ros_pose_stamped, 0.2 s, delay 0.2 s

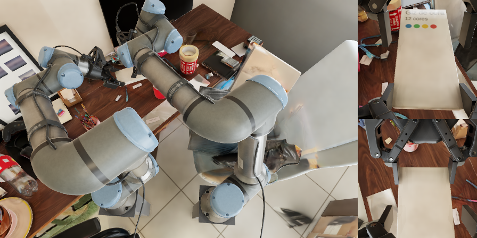R 512 213 298, -21 42 -88, 89 46 1, 87. L 488 256 269, 33 -62 -71, -88 -47 0, 79. Camera -95 -39 1032, 46 2 -89, 7 -100 2
right_pose: {position: {x: 0.5115, y: 0.2132, z: 0.2979}, orientation: {x: -0.501, y: -0.830, z: -0.128, w: 0.207}}
right_gripper: {position: 0.0870}
left_pose: {position: {x: 0.4878, y: 0.2555, z: 0.2690}, orientation: {x: 0.793, y: -0.475, z: 0.326, w: 0.197}}
left_gripper: {position: 0.0788}

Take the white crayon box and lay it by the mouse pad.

right_pose: {position: {x: 0.5115, y: 0.2122, z: 0.2985}, orientation: {x: -0.501, y: -0.830, z: -0.128, w: 0.207}}
right_gripper: {position: 0.0876}
left_pose: {position: {x: 0.4799, y: 0.2721, z: 0.2697}, orientation: {x: 0.799, y: -0.466, z: 0.328, w: 0.193}}
left_gripper: {position: 0.0391}
